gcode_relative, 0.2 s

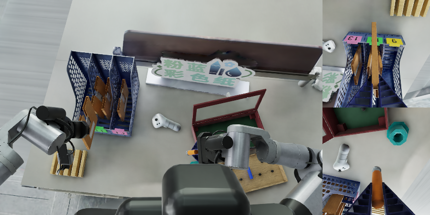R 260 -73 192, 13 27 -95, -99 -5 -15, 18. L 335 331 294, 23 -9 -97, 7 99 -8, 10. Camera 71 49 1255, 33 0 -94, -2 -100 0

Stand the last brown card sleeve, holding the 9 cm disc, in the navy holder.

T1 G91 G1 X-19.3 Y-12.3 Z-20.7 A-7.9 B2.3 C12.7 S0.0
T2 G91 G1 X18.9 Y39.7 Z-12.9 A3.8 B-6.3 C-0.4 S0.0
